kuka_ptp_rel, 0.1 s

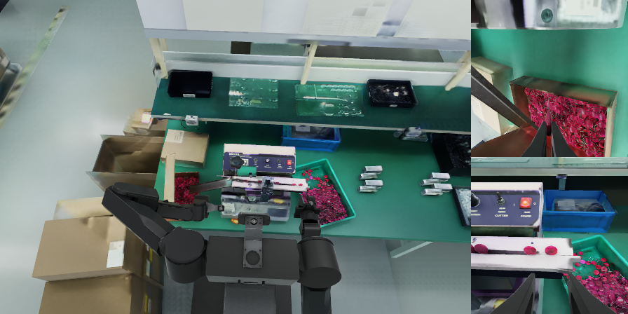R joints 21 9 -4 -132 -10 -2 38, 334 -236 313, 96 3 -29, 2 -100 -1, 28. L joints 65 -52 -121 120 12 14 -59, 331 215 191, 57 -2 -82, -82 0 -57, 4. Camera -180 45 1502, 51 2 -86, 6 -100 1

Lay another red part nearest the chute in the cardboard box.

R: GRIP(29.3)
L: PTP_REL {A1 -1.93, A2 -0.29, A3 -0.27, A4 -3.86, A5 -1.45, A6 1.79, A7 3.37}
L: GRIP(0.0)
